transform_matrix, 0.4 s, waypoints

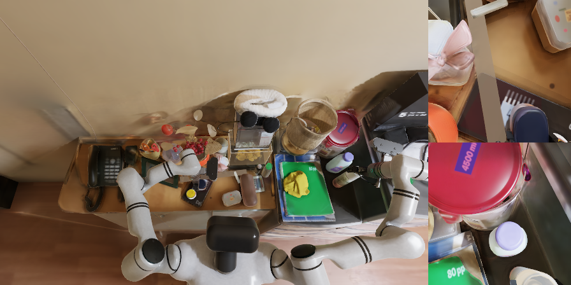R 358 -551 225, 27 -7 -96, -25 -97 0, 49. L 323 129 65, 0 -3 -100, -100 2 0, 47. Camera 23 34 1190, 42 2 -91, 5 -100 0
right matrix: 0.929 -0.254 0.269 0.358 -0.245 -0.967 -0.067 -0.551 0.277 -0.003 -0.961 0.225; gripper: 0.049
left matrix: -0.019 -1.000 -0.001 0.323 -0.999 0.019 -0.030 0.129 0.030 0.000 -1.000 0.065; gripper: 0.047

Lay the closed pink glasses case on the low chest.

right matrix: 0.929 -0.254 0.268 0.340 -0.245 -0.967 -0.067 -0.538 0.276 -0.004 -0.961 0.277; gripper: 0.064
left matrix: -0.001 -1.000 0.004 0.320 -0.998 0.001 -0.057 0.128 0.057 -0.004 -0.998 0.097; gripper: 0.064
